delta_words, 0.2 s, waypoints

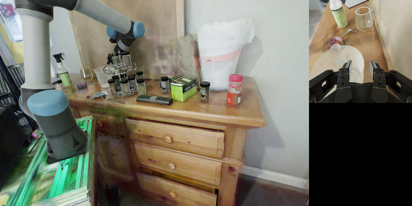R -334 200 1126, -72 63 29, 47 14 87, 36. Camera 355, -5 44 89, 99 12 0

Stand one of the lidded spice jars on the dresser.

R right 1 up 3 tipaway 0 close 1
